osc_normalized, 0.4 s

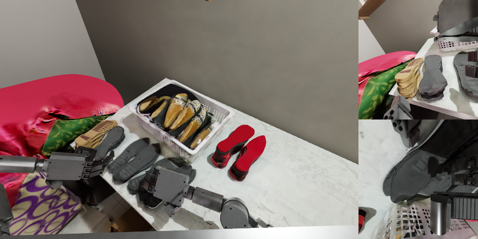R 340 46 49, 35 -9 -93, -72 -66 -21, 80, tips -59 -48 147, -83 -140 145, -59 -158 143, -6 -90 64. L 450 389 118, 81 33 -48, 33 -94 -9, 129, tips -61 47 147, -95 192 126, -73 218 119, -11 105 32. Base. Camera 58 -2 733, 69 -1 -72, -2 -100 -1

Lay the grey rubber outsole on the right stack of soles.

[0.004, 0.002, -0.030, 0.002, 0.001, -0.005, 0.11, 0.005, -0.057, -0.027, 0.034, 0.058, -0.017, 0.085, 0.162, -0.057, 0.000, 0.000, 0.000, 0.000, 0.000, 0.000, 0.000, 0.000, 0.000, -1.00, 0.000, 0.000, 0.000, 0.000, 0.000, 0.000, 0.000, 0.000, 0.000, 0.000, 0.000, 0.000, 0.000, 0.000, 0.000]
